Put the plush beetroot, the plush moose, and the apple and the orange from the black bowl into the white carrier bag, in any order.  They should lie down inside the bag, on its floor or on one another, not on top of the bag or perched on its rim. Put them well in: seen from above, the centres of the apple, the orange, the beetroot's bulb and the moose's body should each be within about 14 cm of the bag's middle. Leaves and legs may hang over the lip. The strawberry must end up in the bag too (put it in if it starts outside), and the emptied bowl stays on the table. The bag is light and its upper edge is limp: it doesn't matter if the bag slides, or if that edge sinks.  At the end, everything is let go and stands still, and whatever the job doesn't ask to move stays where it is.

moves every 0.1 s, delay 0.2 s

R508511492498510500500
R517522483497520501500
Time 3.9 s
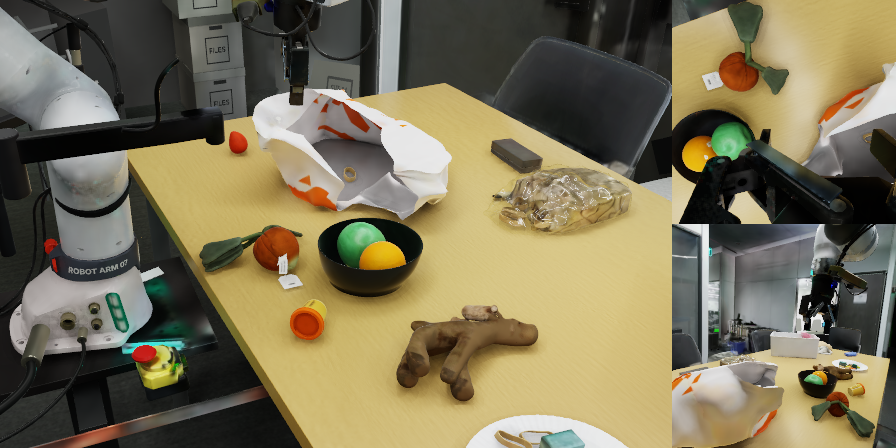C530 R481611548493599511488488599088e376534496

R530538471495534501500
R539549462493543502500
R545557457492549502500
R547559455491551502500
R547560455491552501500
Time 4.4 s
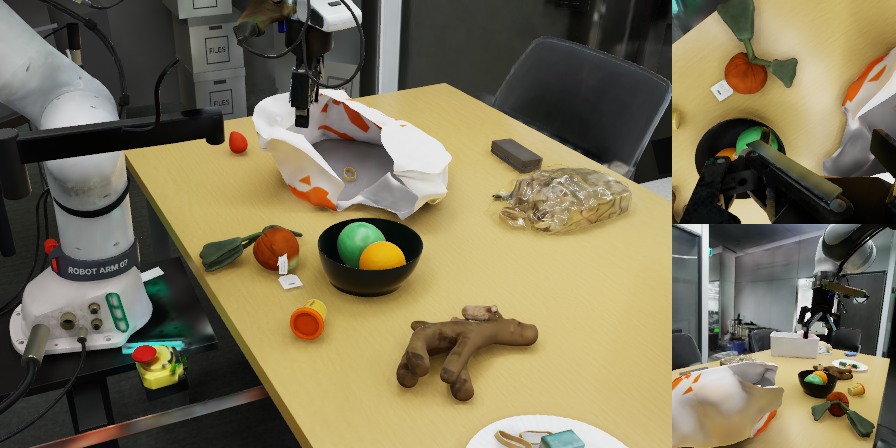C530 R492625538497600509532492594088e382531502

R547559456491553501500
R543555460493549501500
R540550464494545500500
R529534475495530500500
R519519486496517500500
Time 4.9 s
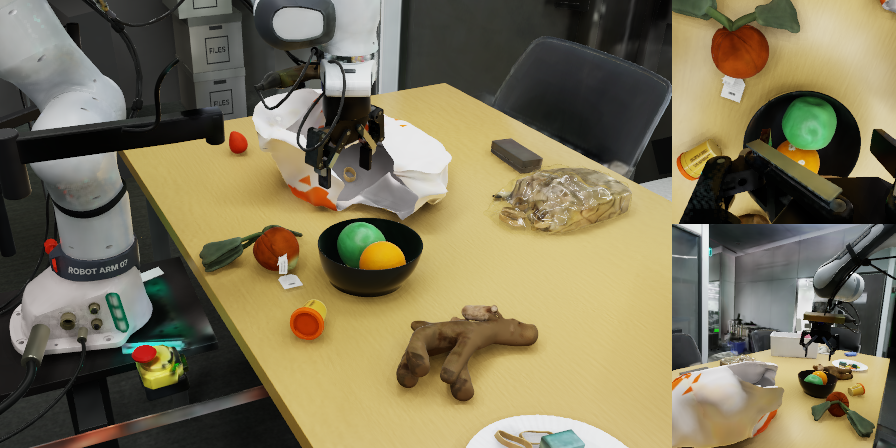C530 R506645523500600503581498558088e397527509

R512505495497508500500
R508498498498504500500
R507496498498502499500
R505497496
R504498496
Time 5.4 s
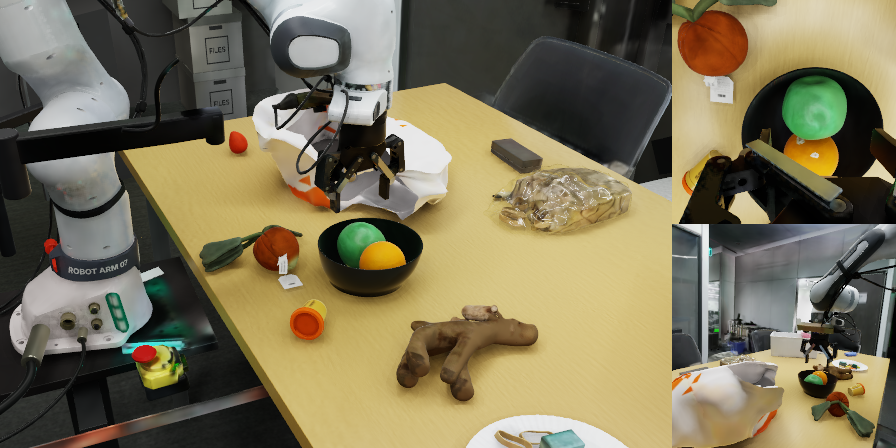C530 R509648521500600501587499550088e404527510

R502500497
hold
hold
hold
hold
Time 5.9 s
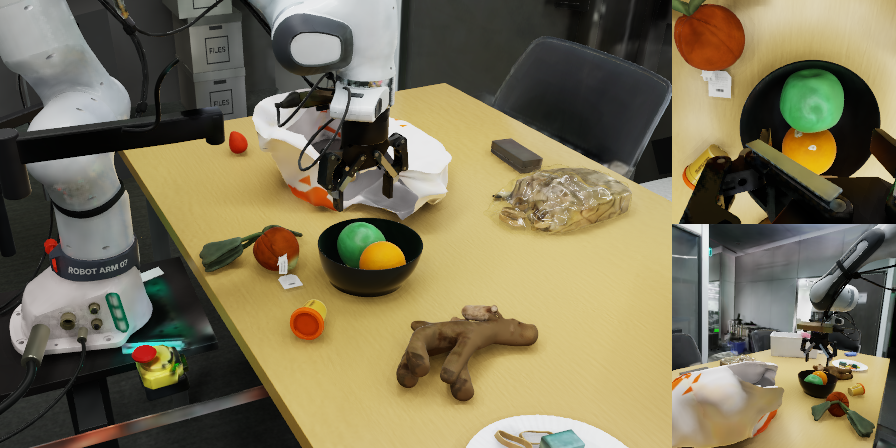C530 R510648520501600500587500549088e404527510

hold
hold
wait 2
R500511504500509500500
R501523507500517501500
R502541507500516500500
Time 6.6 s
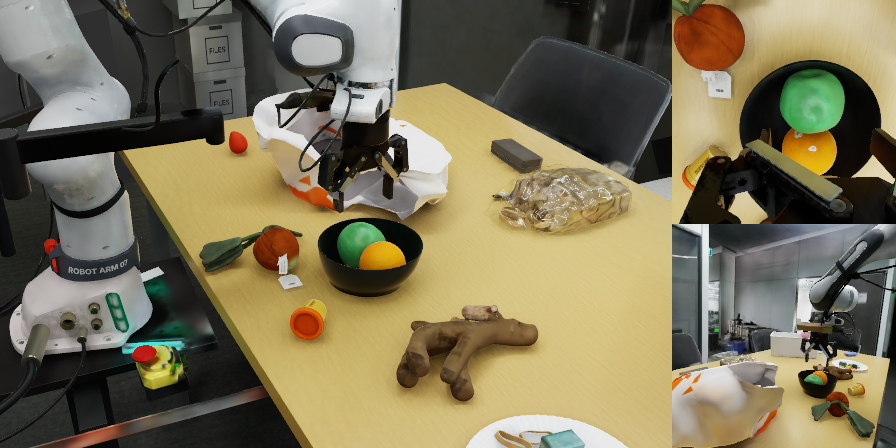C530 R510648520500600500588500548088e406527511

R502556506501511500500
R500556502501506500500
R499551500501503500500
R499538499
R500527499
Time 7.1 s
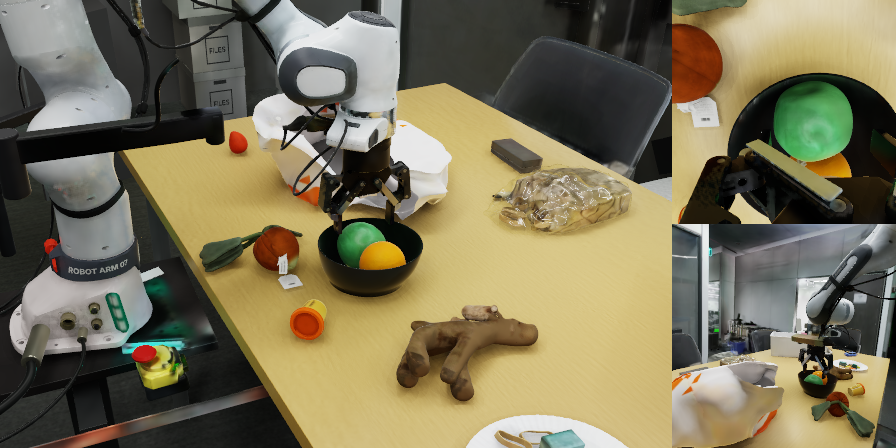C530 R510664523499600500594501535088e416527511

R499515499
R499507499
R499502499499500498460
R499499499499500498460
R498499499500501498460
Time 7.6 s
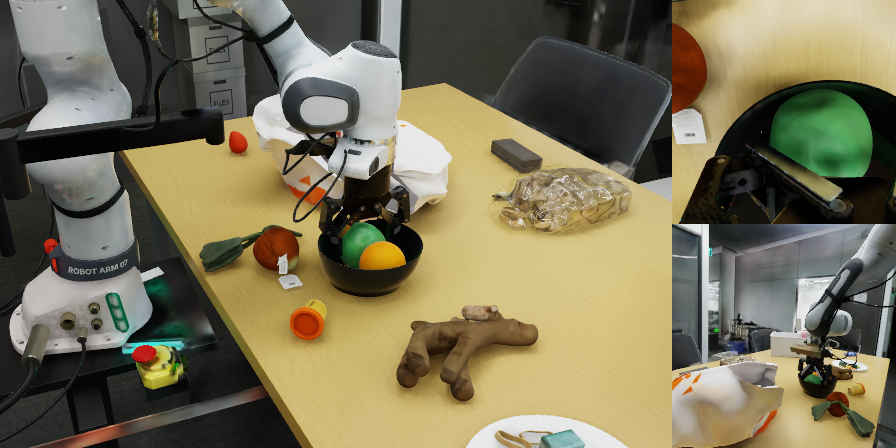C530 R511671523498600501594501535084e423529511

R498499499500501499460
R498500499500501499460
R497500499500500499460
R497490499
R497480499
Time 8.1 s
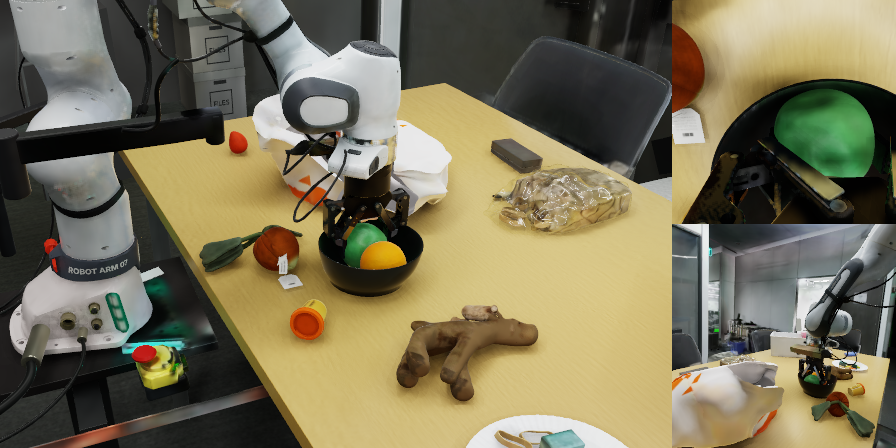C530 R511671523499600500594500535075e422528511

R497461499
R496444499
R496429500
R497421501
R496440503
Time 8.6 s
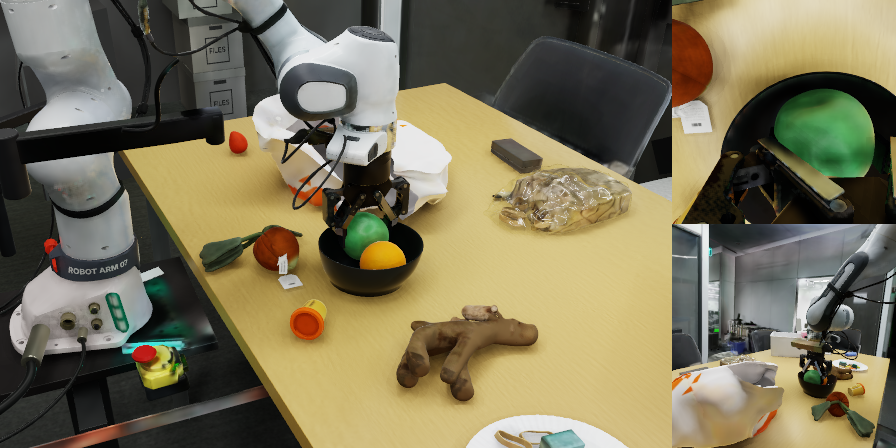C530 R511658521501600498594500534075e414527511

R496462504
R495483506503499502490
R496495506503499503490
R496499507503499503490
R497499507503499503490
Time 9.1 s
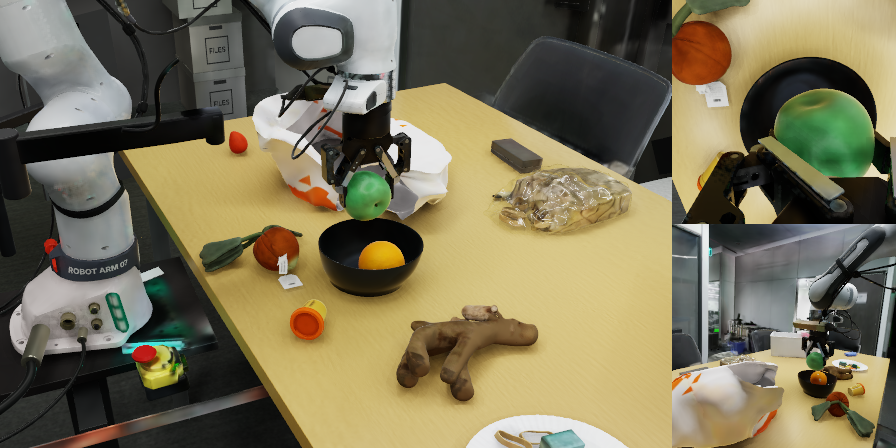C530 R511646521502600497594499534075e403527511

R498498506503499502490
R500498505503499502490
R502497504
R502498502
R502499501
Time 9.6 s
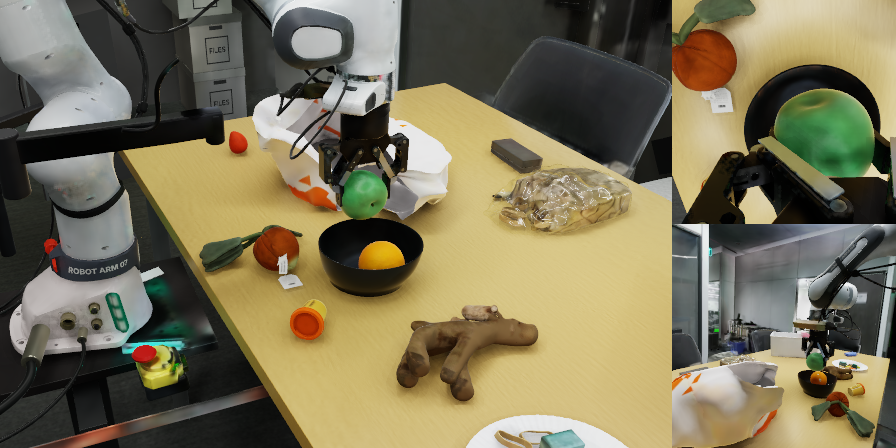C530 R510646522500600500594500534075e403527511

hold
R501502500
R501502500
hold
hold
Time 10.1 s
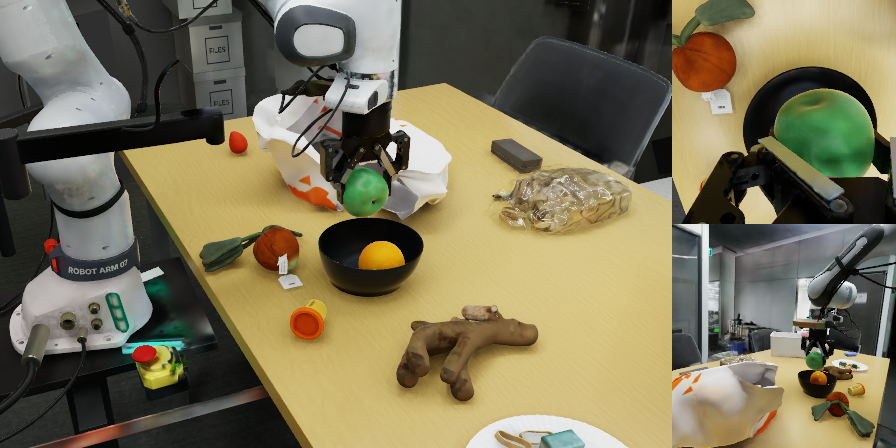C530 R510646522499600501594500535075e404527511

hold
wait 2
R497501519504507499490
R495502539508514499490
R491503565513523499490
R488504581516529500490
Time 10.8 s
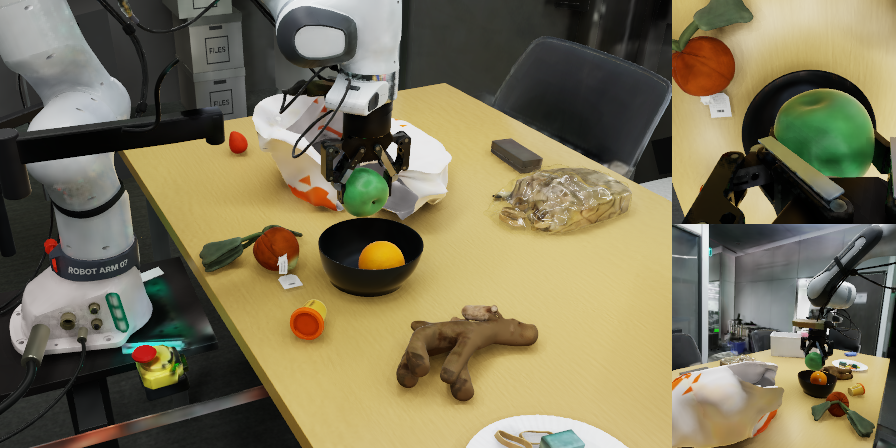C530 R510646529499600507596499528075e404527511

R485505590518533501490
R483506590519535503490
R482506588520536506490
R482505586520536508490
R482505585521536510490
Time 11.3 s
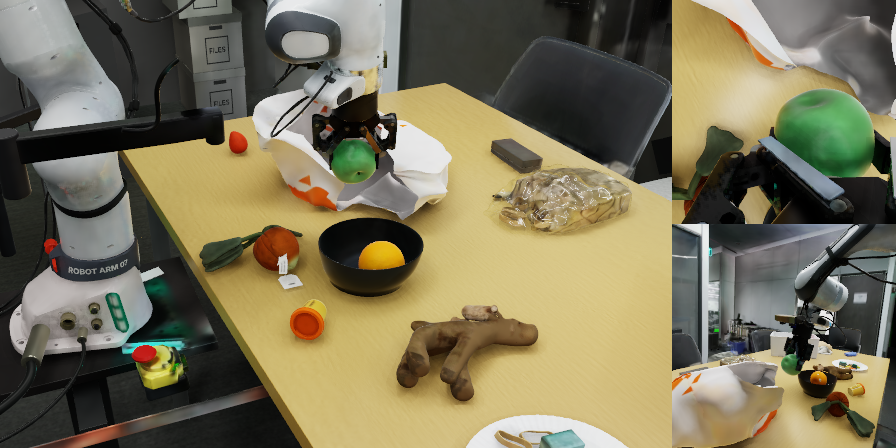C530 R504645565502594533599502489075e404527512

R482504585521535512490
R484511580518532513490
R488518574516528513490
R496529561510520509490
R503539551506514507490
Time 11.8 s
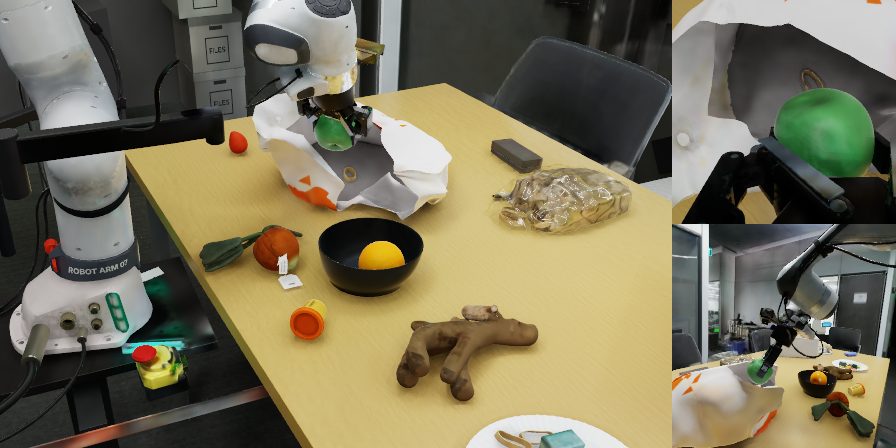C530 R496646597505582557587524458075e411528516

R509544538502509504490
R512546530500505501490
R513542524499503500490
R512537520498502499490
R510530517498502498490
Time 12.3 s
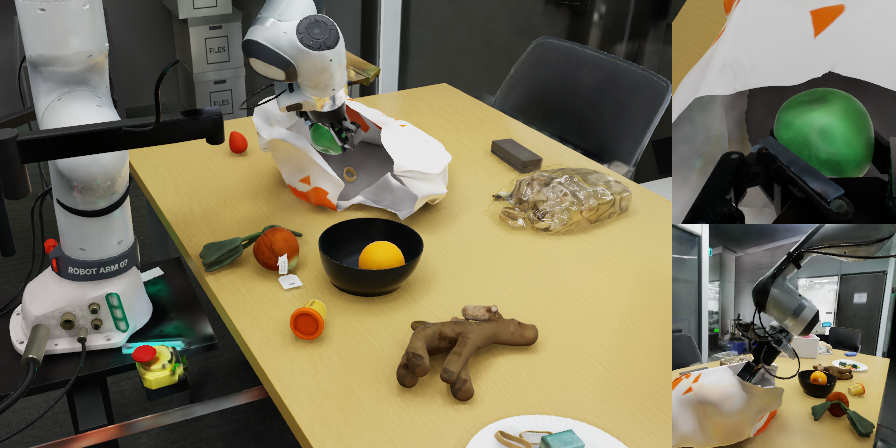C530 R496660612505580560582532452075e425531524

R509525515498502498490
R507520513498502498490
R507518510498502498490
R506512506498502498490
R505508502498502498490
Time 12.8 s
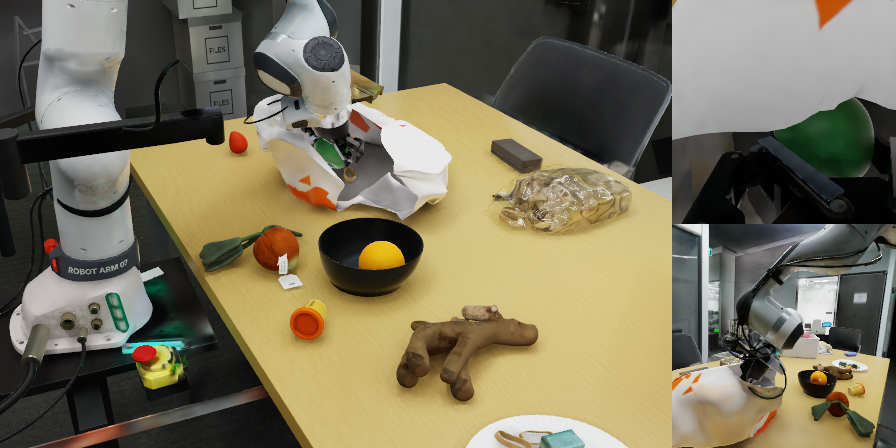C530 R498667617505580560581532452075e434534529

R505504499498501498514
R504501497498501497513
R503501496498501497513
R502501496498502498506
R501501497
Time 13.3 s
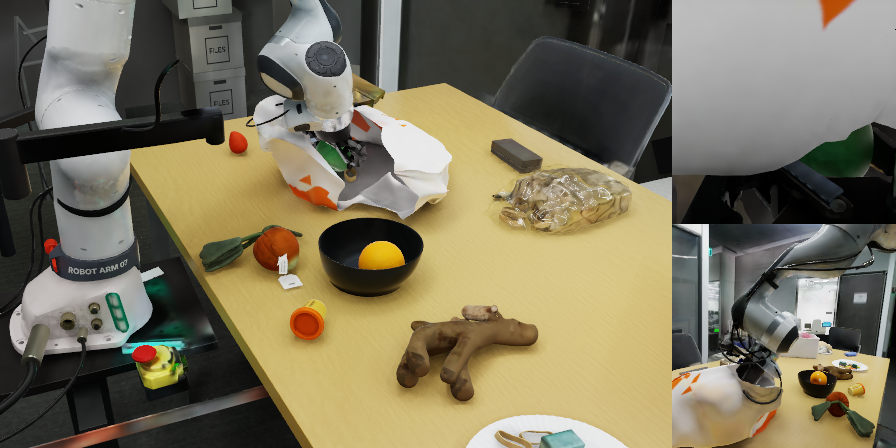C530 R499669618506580560582531451088e436536531

R500501497
R500501497
R500501498
R499500498
hold
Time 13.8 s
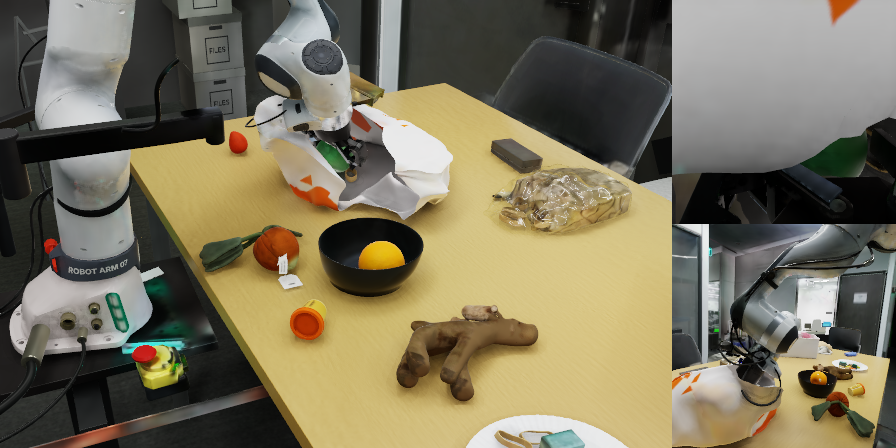C530 R499669618507581559581529450087e436536531

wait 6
R499490493
R499481486
R497462473
R493446462
R489431453500497499500
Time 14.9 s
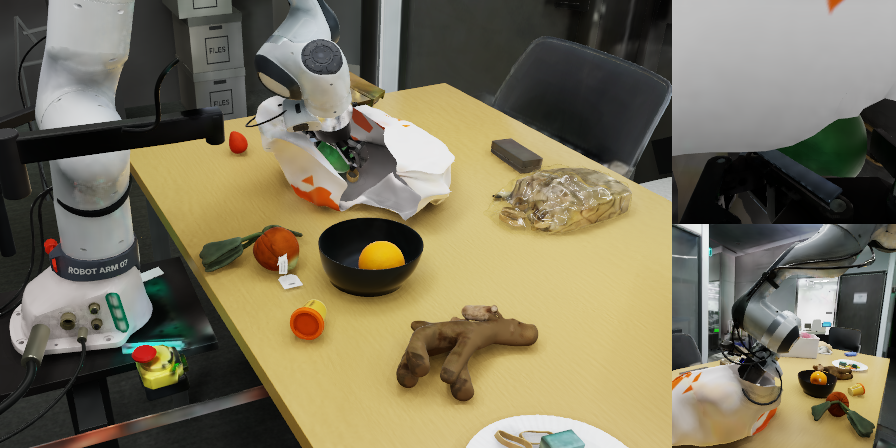C530 R500668616508581558580529448087e432534528

R484422446500497499500
R474424454498492496500
R464430463496487493500
R449439483492476486500
R439446499488467481500
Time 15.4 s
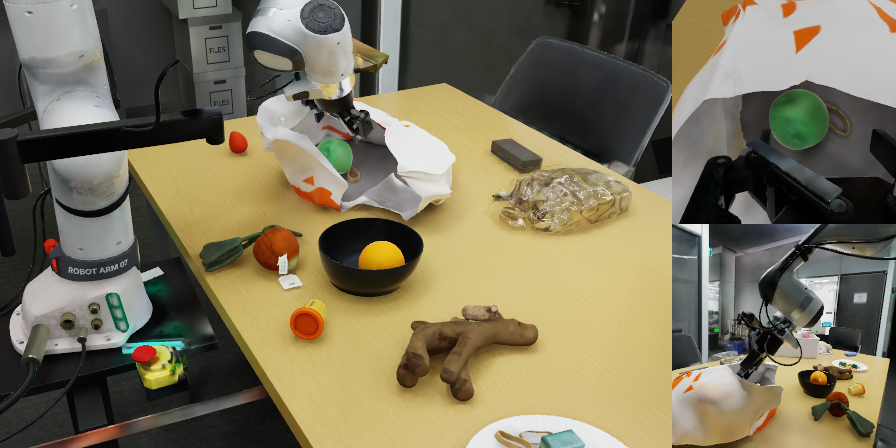C530 R497641602508581558586524455087e408528516

R432456513485457476500
R429464522483450472500
R433476526483445471493
R439487526482442472493
R448499526482439474494
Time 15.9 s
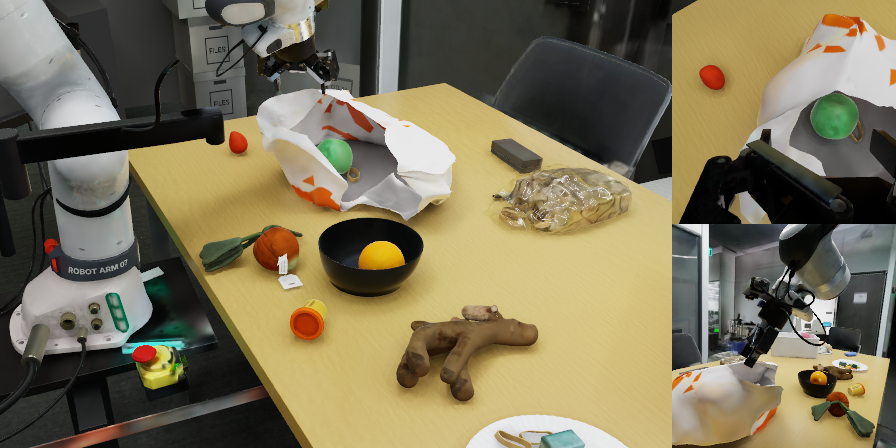C530 R474626610506588546599490507083e388529509

R456507528482438476500
R463515531483436479500
R467522534483435482500
R471531537483434486495
R474538539482433488495
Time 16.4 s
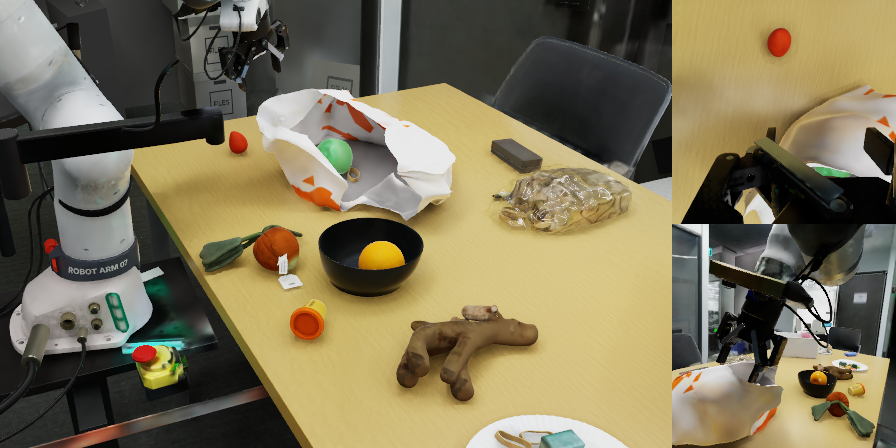C530 R458629618507594532565471570079e387529509

R478544540482432491495
R479549542483432493500
R480551542483432496500
R481553543483432498500
R482550541485436500500
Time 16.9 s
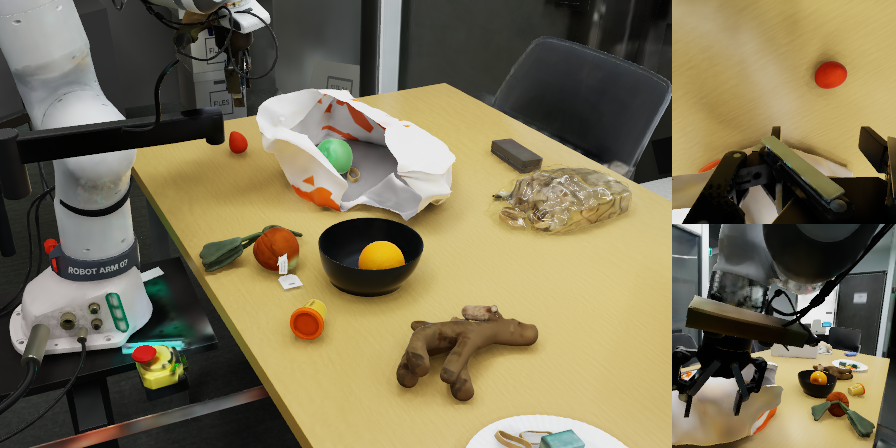C530 R449644629505599515487486598072e404529521

R485547539486441502500
R491533528490459502500
R497520519493476502500
R502508511495487501500
R504501505496492499500
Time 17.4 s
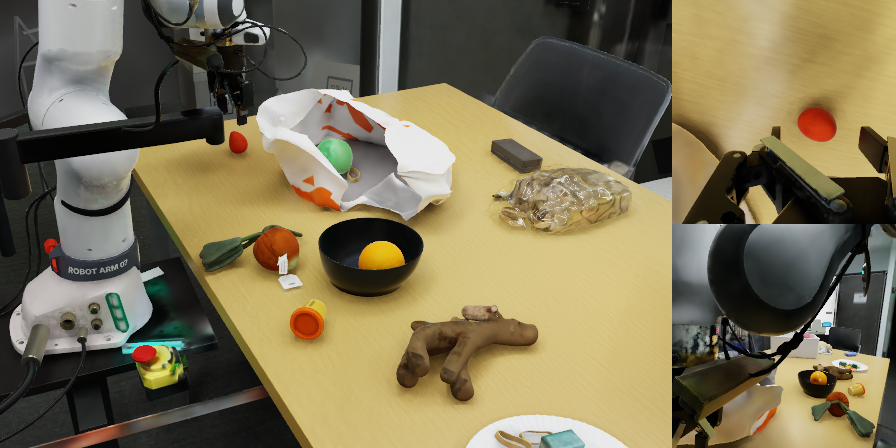C530 R442659640499600503432497573072e424533535

R504498503497494498500
R504499501497495498500
R503500501498497499500
R503502500
R503503500
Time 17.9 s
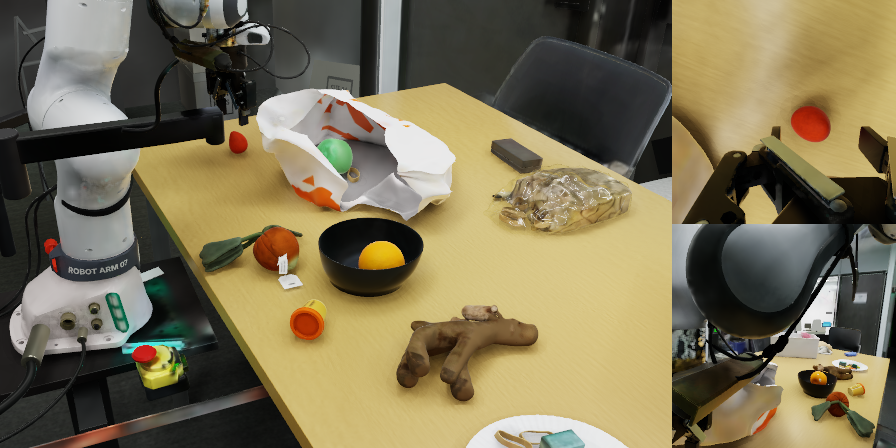C530 R442658641500600501428500569072e427535538

R502503500
hold
hold
hold
hold
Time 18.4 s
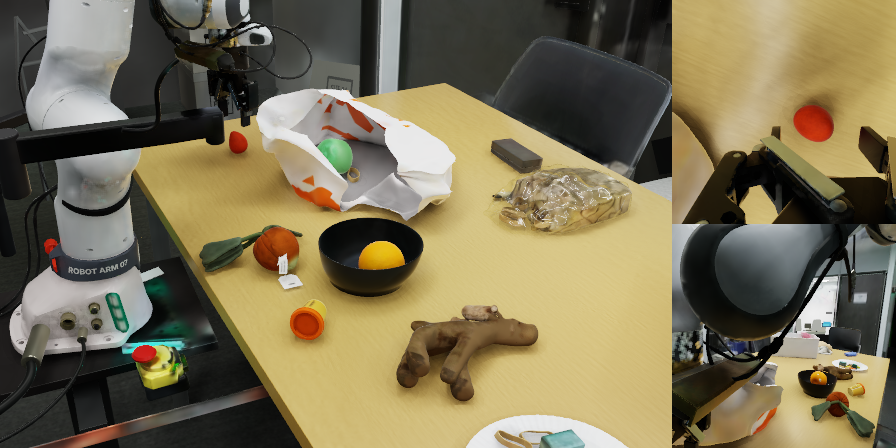C530 R443659641500600500428500569072e428536539

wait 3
R502515503
R503530508
R502541508
R500547509
R499542509
R499533508
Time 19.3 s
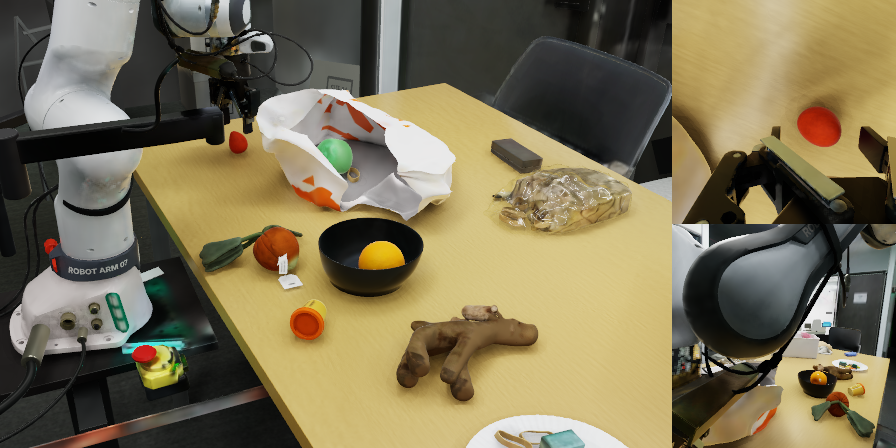C530 R444669641501600498427502568072e431538542

R499519508
R499509508
R499502507502502500460
R499500506502502499460
R499500505502501499460
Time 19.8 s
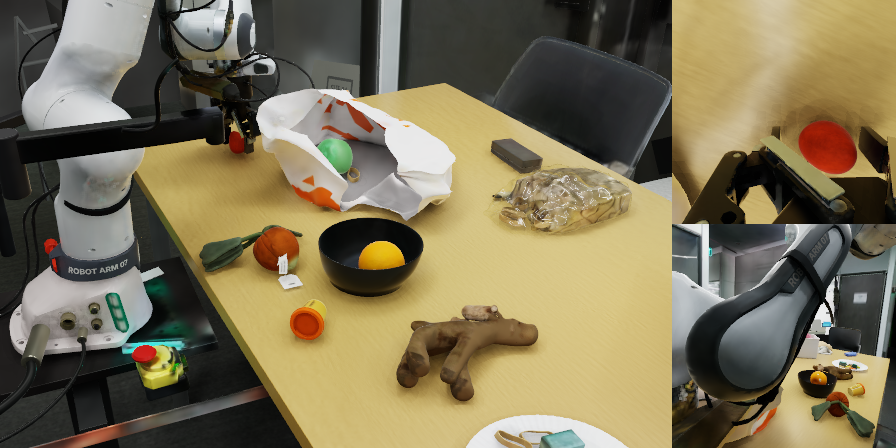C530 R444675642499600498427501568069e435542546

R499501504502501500460
R499501503501501500460
R499502501501501500460
R499492500500501500460
R499483500500500500460
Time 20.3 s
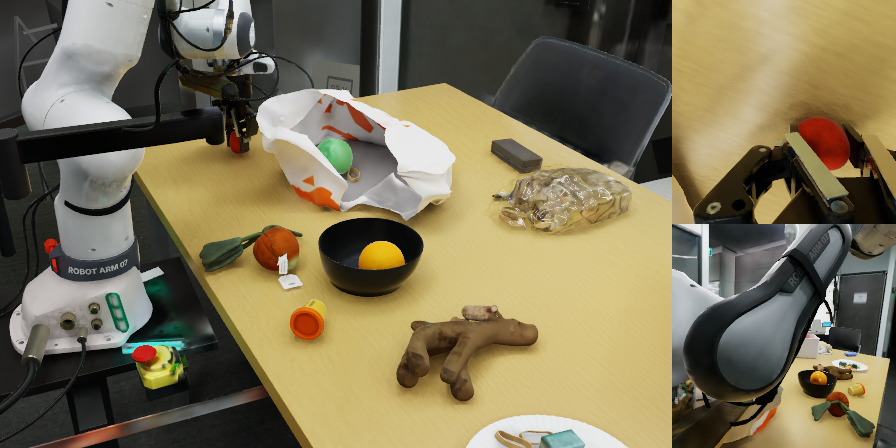C530 R444675643500600500427500569043e435542546

R499463499
R499444498
R498428494
R499420491
R499439488
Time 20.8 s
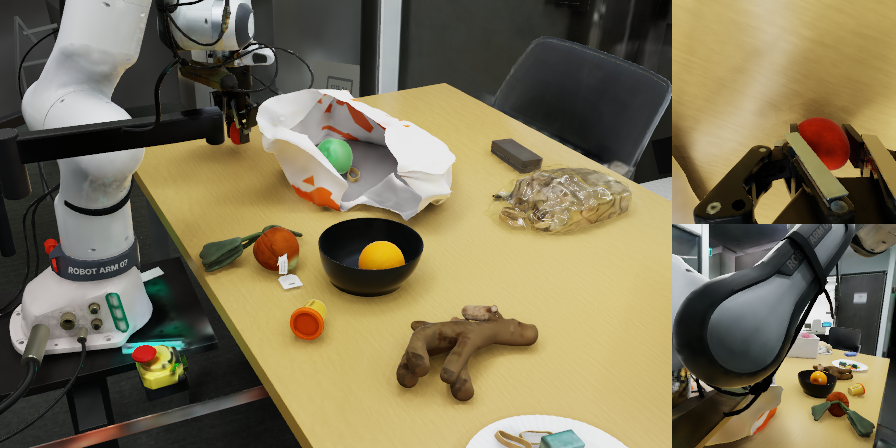C530 R444666646500600501428499570043e432540544

R498462487
R497483487498498502490
R496495488498498503490
R496499488498499504490
R496499489498499503490
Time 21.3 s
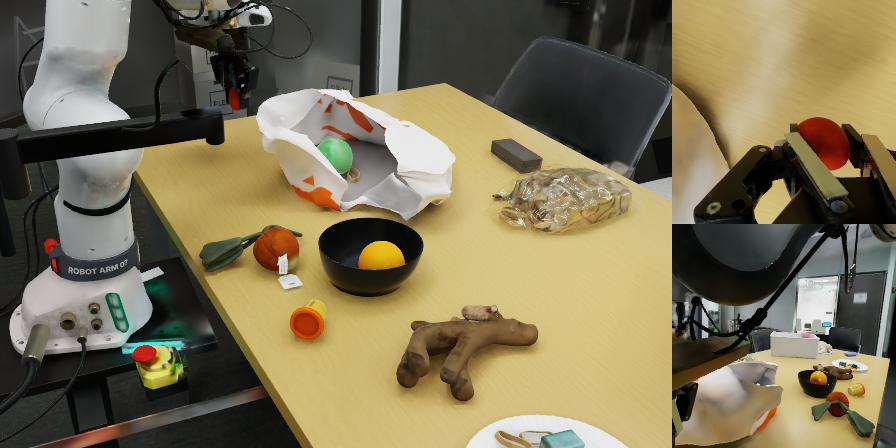C530 R445651646502600501428501570043e425535538

R497498491498499502490
R498496493
R498496496
R499496497
R500497498
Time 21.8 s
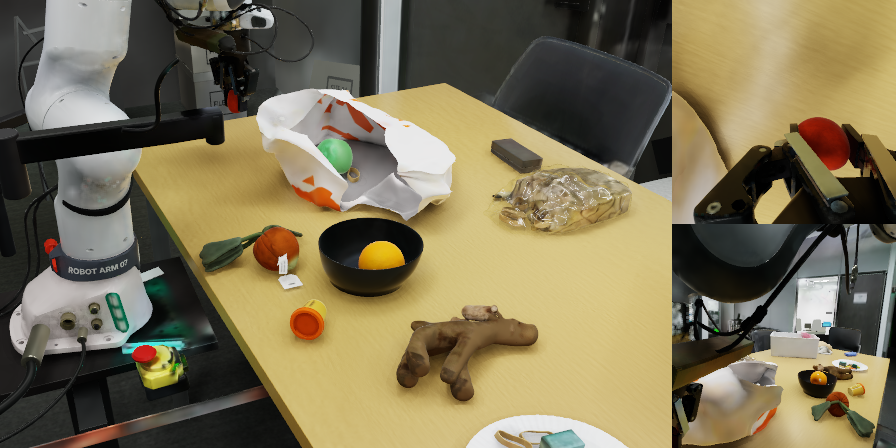C530 R444651643499600499428500569043e425534537

hold
hold
hold
R501502501
R500501502
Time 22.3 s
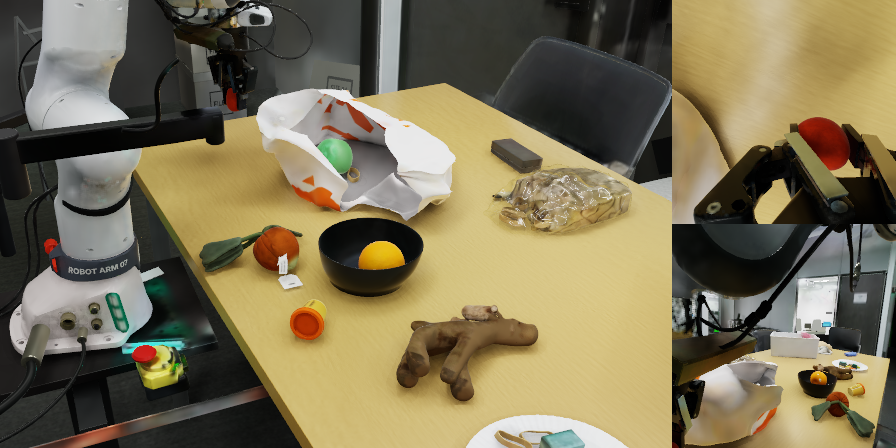C530 R444650643500600499428500569043e423533535

R500501502
R500501502
R500501502
R500501502
R506487491501500502490
R513474479502501503490
R524455462503502504490
R533442447503502504490
R540439435504503504490
R543441429504503504490
R549454426505503505490
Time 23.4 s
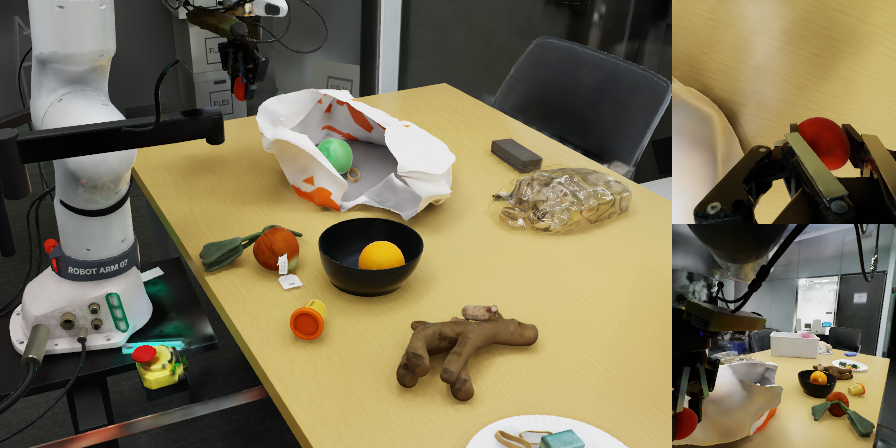C530 R452637633491600503430492571043e416530528

R552467426505503506490
R557486429505504507490
R560502432505504509490
R562519439505504510490
R563531445504504510490
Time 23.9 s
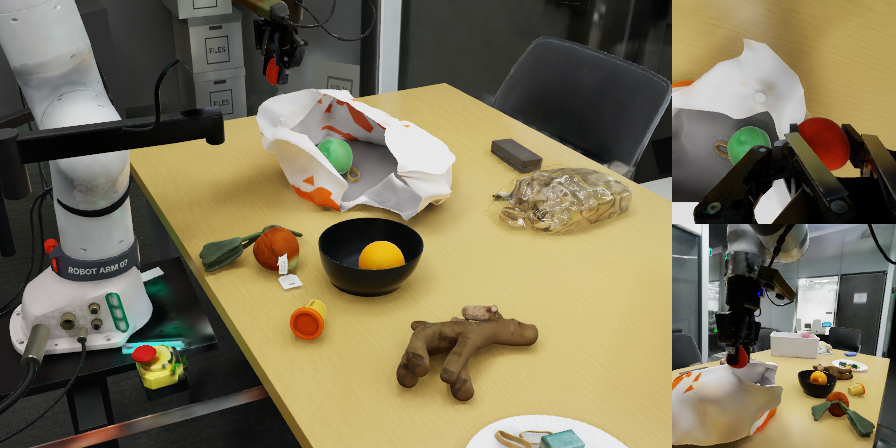C530 R476624604482598510435481574043e407527517

R562543454504503510490
R562552462504503510490
R554558474504502509490
R548561484503502508490
R531561497502501505490
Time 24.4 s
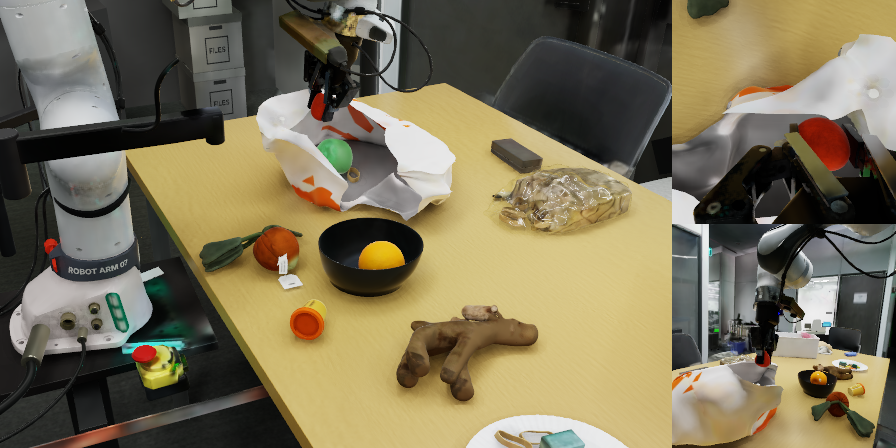C530 R494637585473595515441471575042e417528517

R518559506502501503490
R505553512
R498546513
R494540512
R493535511
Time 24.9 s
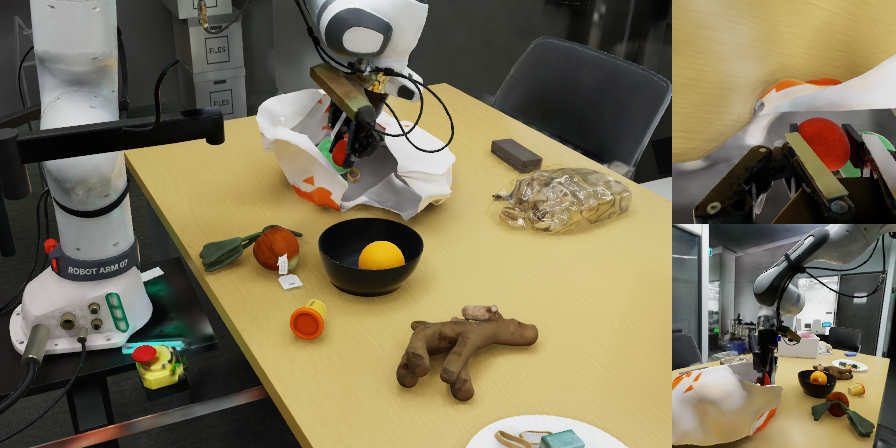C530 R500657583468593517444466576042e433532521

R494530510
R495528509
R496525508
R496523507
R498517506
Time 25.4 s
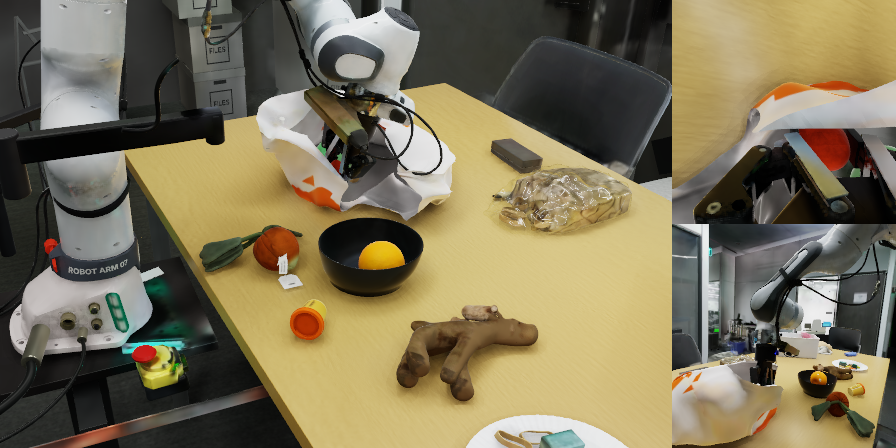C530 R497668586468593517444466576042e437534523

R500512506
R502508505500500499517
R502505505500500499517
R502505505500500499517
R502505505500500499510
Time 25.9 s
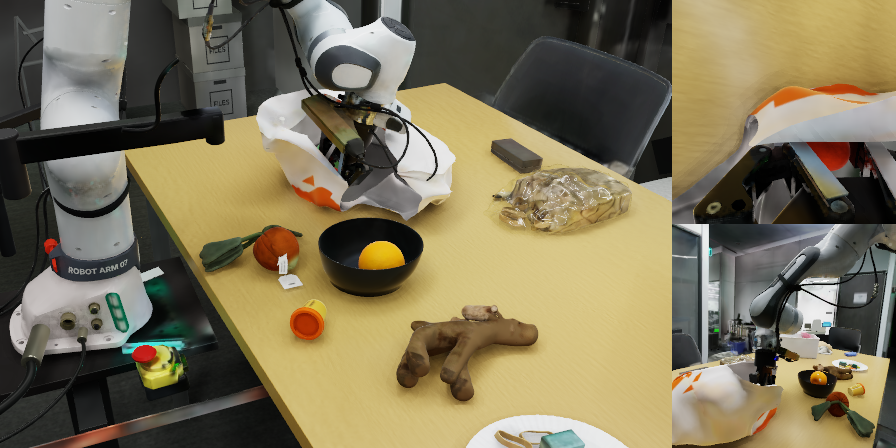C530 R496670586468593517444466576049e439535524

R502505504
R502504503
R502503501
R502501500
R502500500
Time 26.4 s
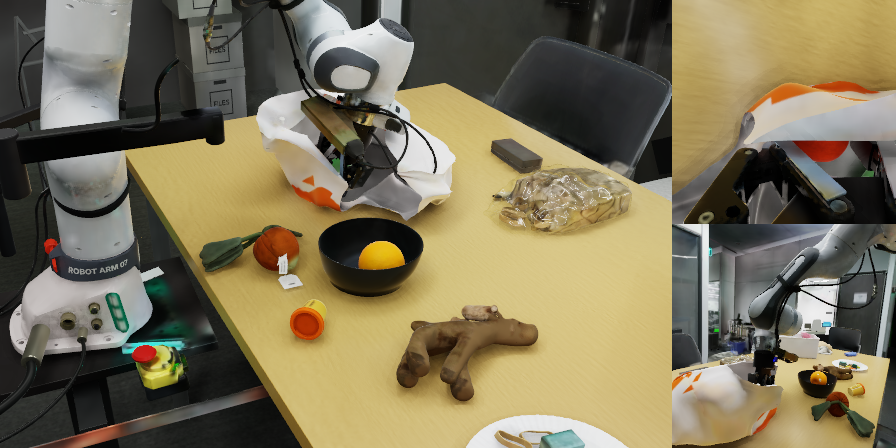C530 R496671587468593517443467575059e439535524

R502499500
R502499500
hold
hold
hold
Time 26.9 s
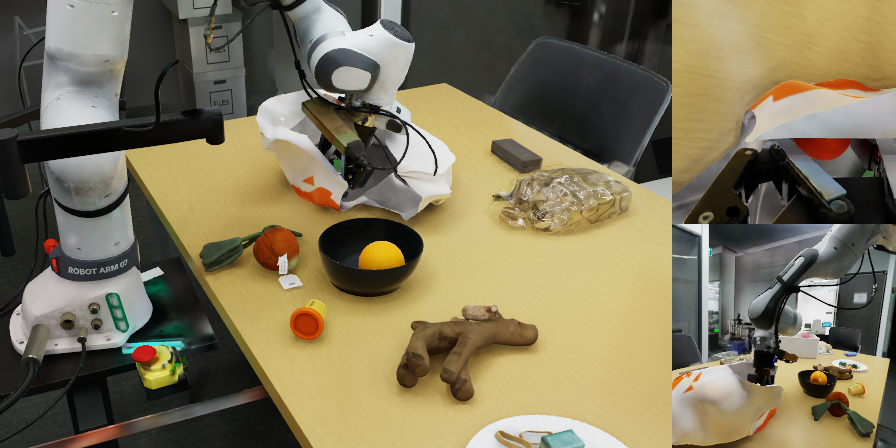C530 R497671587469593518443467575059e439535524

hold
R502489497
R506478495
R513457491
R517438486
R518430476500497499500
R517430467500495497500
R510446449500490495500
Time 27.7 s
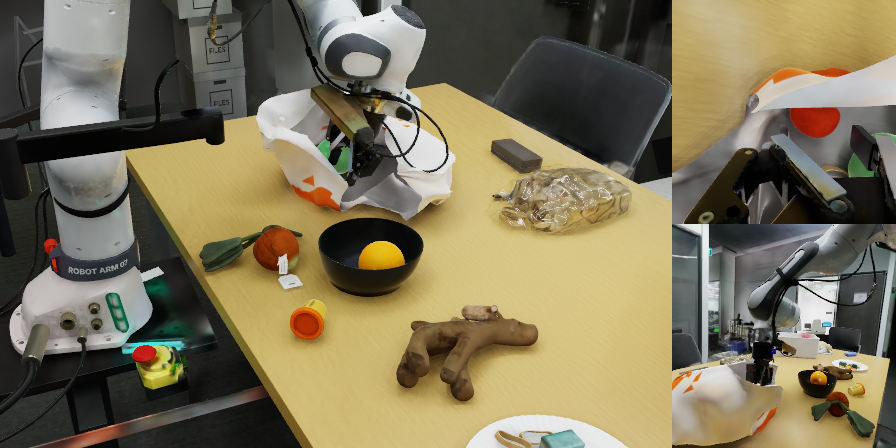C530 R502660587468593519444465575059e436534522

R504462435501485493500
R499480418502477491507
R495492407502471489507
R494499400502465487509
R495502400502460485500
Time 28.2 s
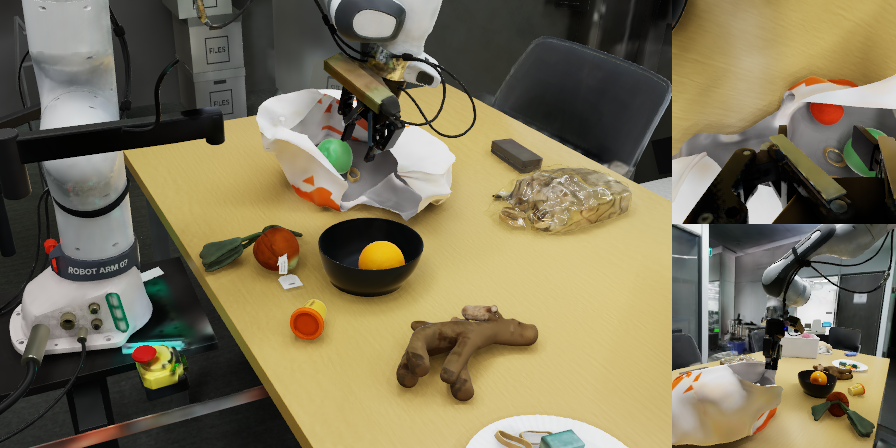C530 R509646563473595516426469560066e426530515

R500504403502455482510
R504507406502451481506
R508510409500446481511
R511512410499442481507
R512512418497443483509
